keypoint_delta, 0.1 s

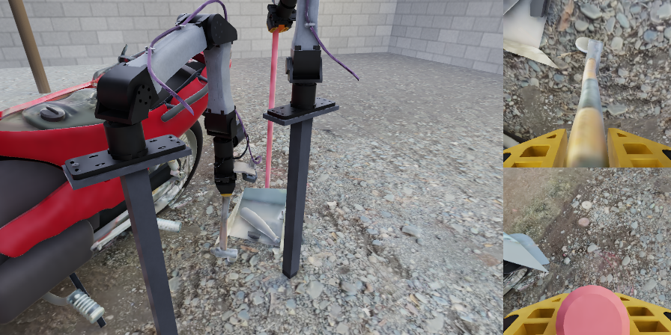R 90 74 1237, -24 67 71, 95 1 31, 23. L -81 526 828, 2 100 8, 9 8 -99, 22. Camera 853, 0 47 88, 100 0 0

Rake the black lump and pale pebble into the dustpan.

R500500500522500507478500493 L506530494514496492522504448
